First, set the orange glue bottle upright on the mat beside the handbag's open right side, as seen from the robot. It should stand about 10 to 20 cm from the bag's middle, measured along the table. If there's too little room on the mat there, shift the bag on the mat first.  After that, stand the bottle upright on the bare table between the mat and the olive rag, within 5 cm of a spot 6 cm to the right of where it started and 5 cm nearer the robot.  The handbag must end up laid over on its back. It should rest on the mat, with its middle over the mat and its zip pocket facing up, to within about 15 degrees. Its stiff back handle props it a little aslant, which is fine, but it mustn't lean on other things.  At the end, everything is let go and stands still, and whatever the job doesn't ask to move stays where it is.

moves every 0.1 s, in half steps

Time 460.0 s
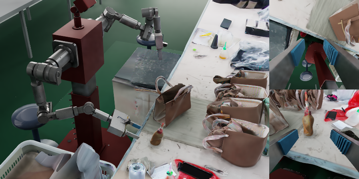C535 R508802581589545490489502401074e376779587 L540755711512599487501487401040e523723765

R571500536500492506500e585508476
R551496524499496504500e562504482
R532494512e537500491
R511498502e514500497
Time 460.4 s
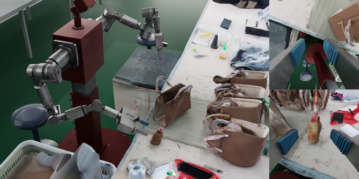C535 R518801585588547493491501400074e389780584 L540755711512599487501487401040e523723765

hold
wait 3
R510506498
R521512499
R523512500e522498479
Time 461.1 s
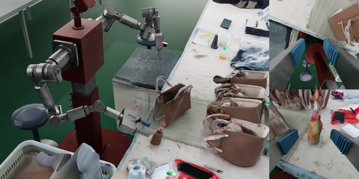C535 R521804585588548493491501400074e391780583 L540755711512599487501487401040e523723765

R515508499e515498476
R515508495
R520512497
R525512497
